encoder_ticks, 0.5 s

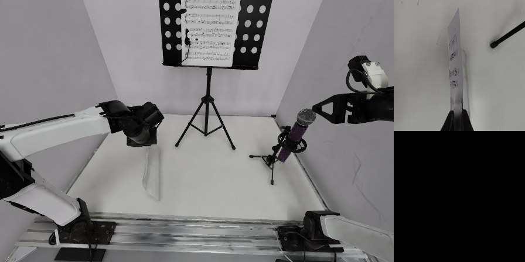R joints 3 55 104 -79 -10 -6, 196 -357 442, 83 23 -51, -26 96 0, 84. L joints -49 84 78 -63 -29 -51, 278 211 211, 56 9 -82, 15 -99 -1, 8. Camera -178 1 665, 76 1 -65, 3 -100 1
2086,2678,3229,1152,1929,1985,84,1496,3008,2939,1335,1723,1463,8

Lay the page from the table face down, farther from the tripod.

2086,2678,3229,1152,1929,1985,84,1622,2862,2756,1452,1789,1624,0
